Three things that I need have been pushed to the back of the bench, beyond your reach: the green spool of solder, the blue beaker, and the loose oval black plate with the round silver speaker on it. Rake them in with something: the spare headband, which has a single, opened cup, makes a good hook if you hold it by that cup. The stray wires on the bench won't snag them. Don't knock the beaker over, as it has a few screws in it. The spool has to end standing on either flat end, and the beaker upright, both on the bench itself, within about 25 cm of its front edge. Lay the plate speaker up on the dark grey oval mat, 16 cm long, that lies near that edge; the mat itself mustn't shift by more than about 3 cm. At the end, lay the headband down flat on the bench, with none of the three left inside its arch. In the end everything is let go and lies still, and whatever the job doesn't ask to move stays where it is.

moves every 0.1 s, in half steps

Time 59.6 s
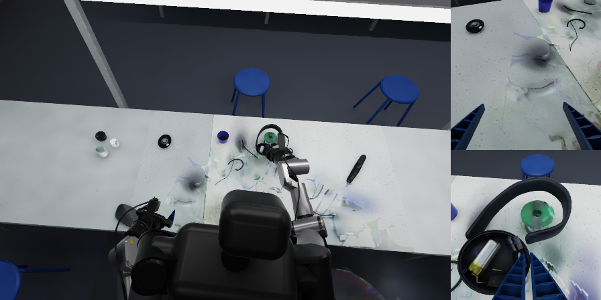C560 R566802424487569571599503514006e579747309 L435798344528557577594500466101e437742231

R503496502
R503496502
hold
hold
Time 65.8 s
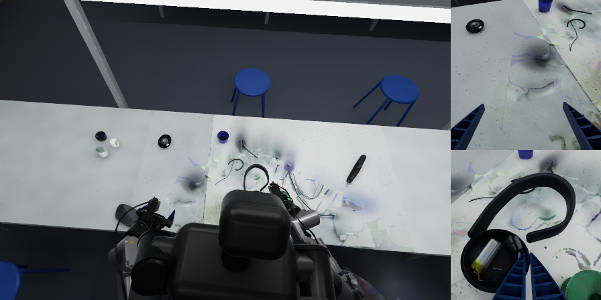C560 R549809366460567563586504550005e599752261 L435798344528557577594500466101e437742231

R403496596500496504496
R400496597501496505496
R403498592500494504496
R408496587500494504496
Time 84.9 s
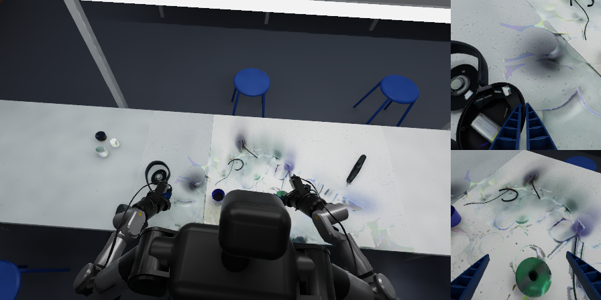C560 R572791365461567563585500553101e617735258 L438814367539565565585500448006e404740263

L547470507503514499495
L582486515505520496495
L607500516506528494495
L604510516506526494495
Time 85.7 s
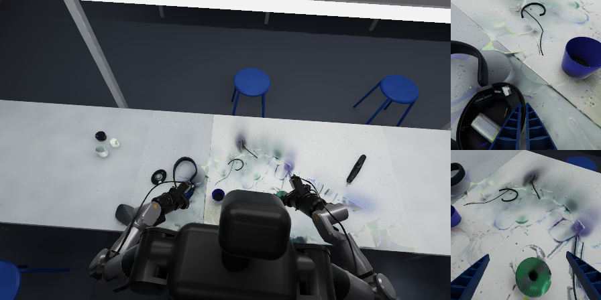C560 R572791365461567563585500553101e617735258 L464821370557561556570501428006e410748274

L510530503e525520505
L507512504e516514500
L504502500
hold
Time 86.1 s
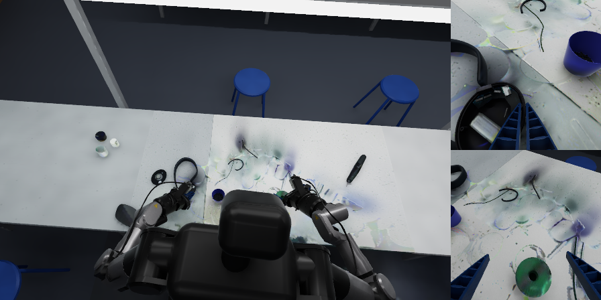C560 R572791365461567563585500553101e617735258 L464824371557560556570500428006e412750275

hold
L504500500
L504500500
hold
L503500499500500500521
L503500499500500500521
L502500501500500500514
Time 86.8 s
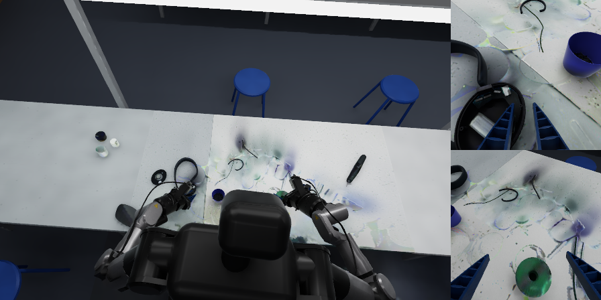C560 R572791365461567563585500553101e617735258 L465824371557560556570500429024e412750275

hold
hold
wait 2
L500478500
L500456500
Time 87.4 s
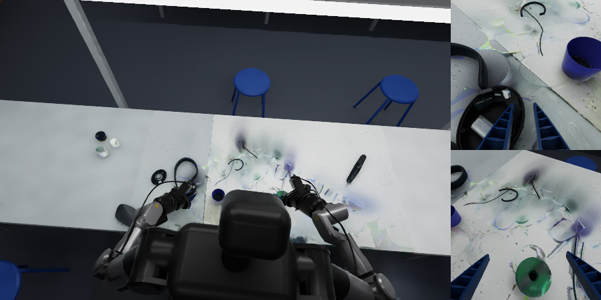C560 R572791365461567563585500553101e617735258 L465821371557560556570499429025e411749275

L486450504501500503505
L474452508498498503505
L447472520494496506515
L424492532492494509513
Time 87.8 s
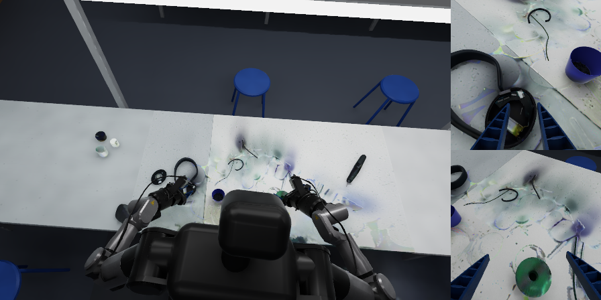C560 R572791365461567563585500553101e617735258 L458814373554564555572499430038e406745276

L400502548489488512525
L387504555488486514519
L381504558487488515528
L382504556485488514520
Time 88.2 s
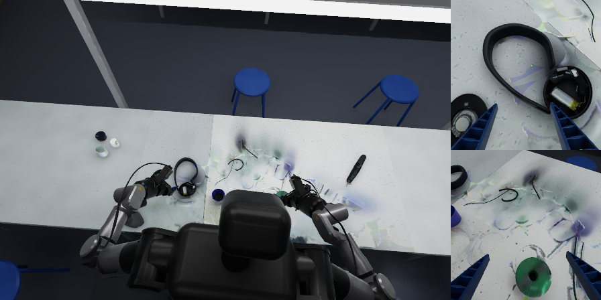C560 R572791365461567563585500553101e617735258 L438816382544573552577499436067e402741285

L394500554489488512524e500486560
L405500549490488510516e506490557
L432502537493492508514
L453498528497496505507
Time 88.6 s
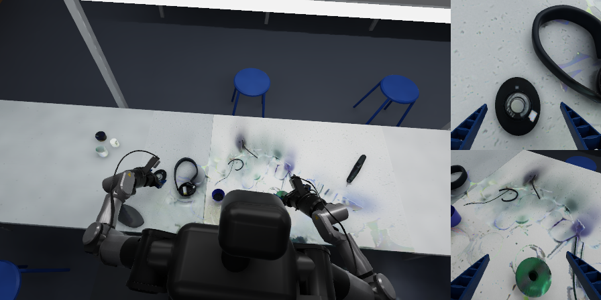C560 R572791365461567563585500553101e617735258 L418817391534580549582500442095e403738297

L479498513
L493496505
hold
hold
L502514501
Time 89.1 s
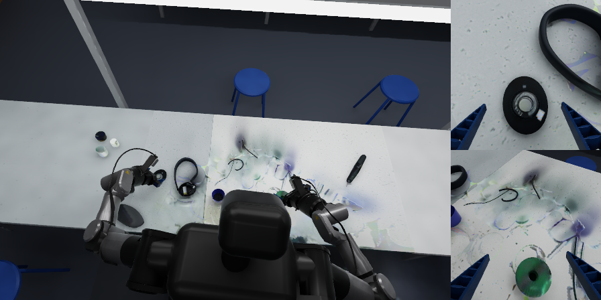C560 R572791365461567563585500553101e617735258 L416817392533581548582501443097e403738299

L503528502500504500500
L508540502500506500500
L507544504500506500500
L505534503
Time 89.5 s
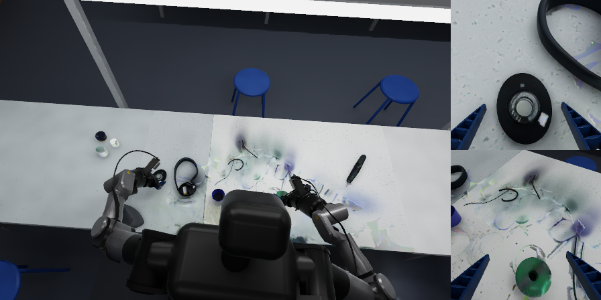C560 R572791365461567563585500553101e617735258 L417824393535581547580501439097e407740302

L503522502
L501508503500500500460
L502502501500500500460
L501498503500500500460
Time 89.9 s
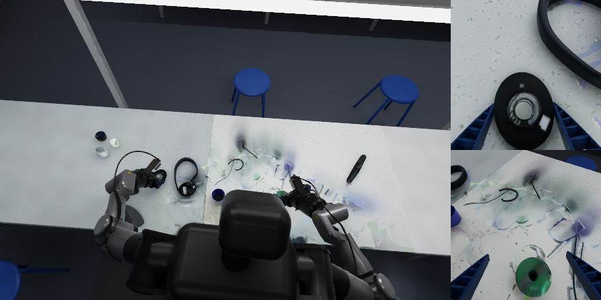C560 R572791365461567563585500553101e617735258 L417827393535581547580501439073e409741304

L500500500500500500460
L500500500500500500460
L500500500500500500460
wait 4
L500480500
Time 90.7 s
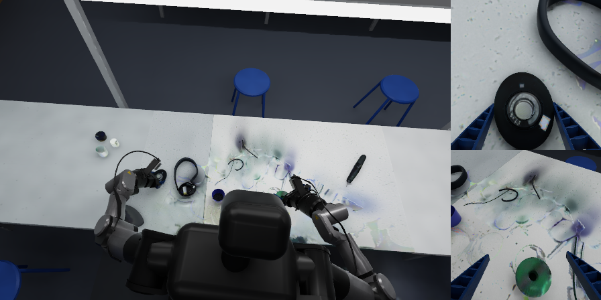C560 R572791365461567563585500553101e617735258 L417827393535581547580501439073e409741304

L500462500
L489448487500494500490
L482442471500488500490
L465460445501478503490
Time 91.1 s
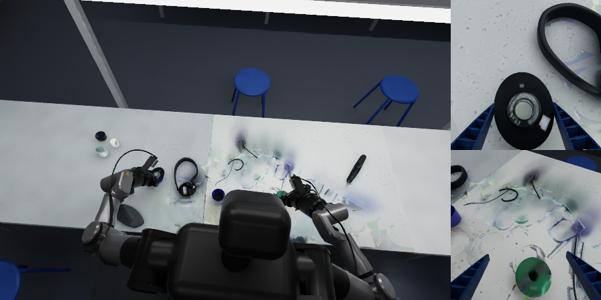C560 R572791365461567563585500553101e617735258 L416815390532581550584500446073e401737294

L457482427501470503490
L450500404497462501490
L444502398500456500490
L441506394499456502490
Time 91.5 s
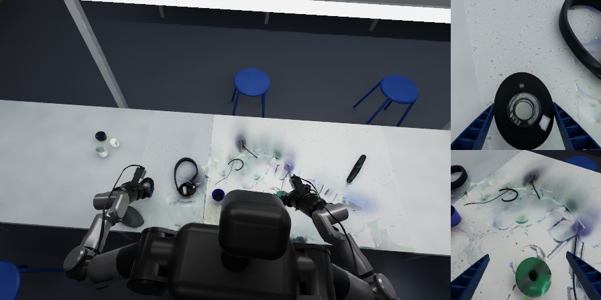C560 R572791365461567563585500553101e617735258 L405814372516581557596500473073e397733272

L444506393497456501490
L446502397500456500490
L446502397500454500490e553514392
L450506406499458502490e559518410
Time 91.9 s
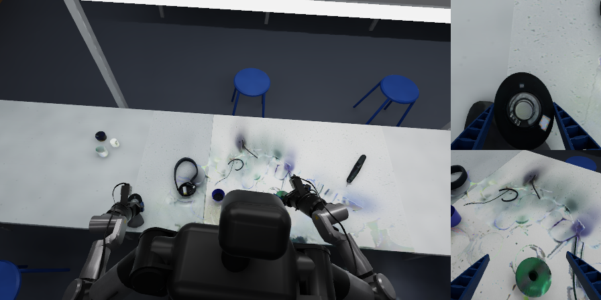C560 R572791365461567563585500553101e617735258 L395815353499581559600500502073e402733253

L453506417500462500490
L469522445500476500490
L481538466500486500490
L495536485500494500490
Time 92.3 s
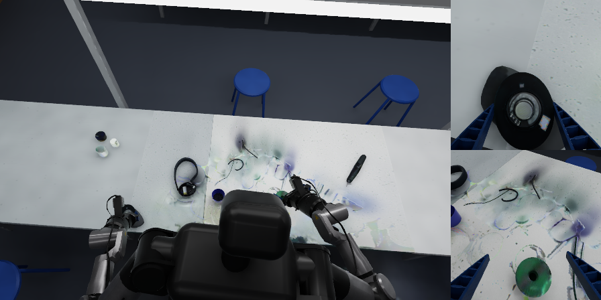C560 R572791365461567563585500553101e617735258 L388820340487581557598501521073e411736243

L500530496
L502516504
L502506501
hold
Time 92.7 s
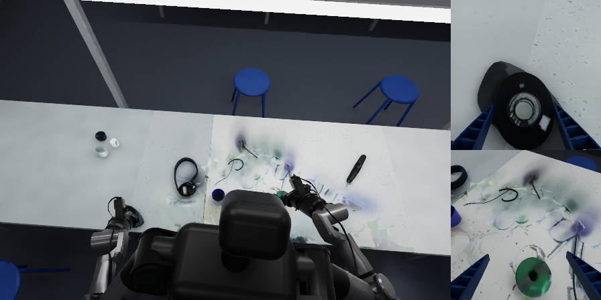C560 R572791365461567563585500553101e617735258 L388823340487581557598501522073e412737244

hold
L502500501500500500518
L502500501500500500518
L502500501500500500515
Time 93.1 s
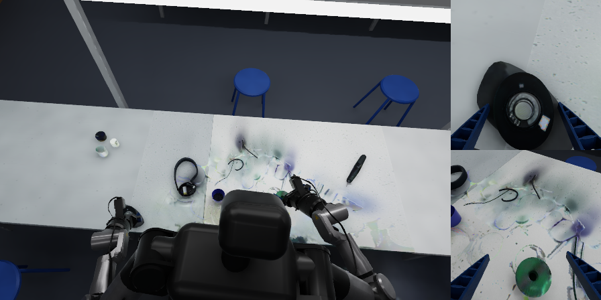C560 R572791365461567563585500553101e617735258 L388823340487581557598501522089e412737244

hold
hold
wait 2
L500480500
L500462500
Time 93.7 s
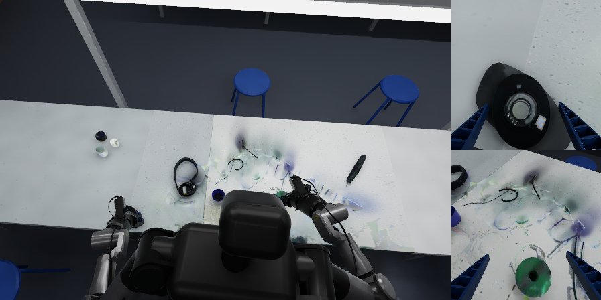C560 R572791365461567563585500553101e617735258 L389820341487581557598501522090e411736243

L496432491500500500505
L498410480500500500505
L498406476499500502507
L500412472499500502505
